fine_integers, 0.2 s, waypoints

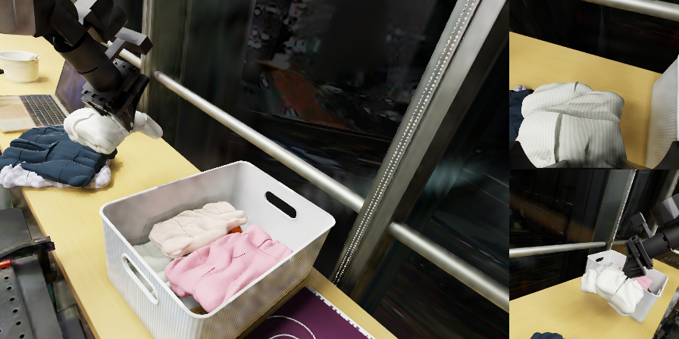R 504 237 246, 61 30 -73, 44 -90 -1, 48. Camera 310 -412 551, 59 64 -48, 79 -57 21
50352,23674,24621,-27064,-6167,-10628,4803

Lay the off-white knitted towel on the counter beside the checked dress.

53257,25841,21110,-26829,-6168,-11106,557
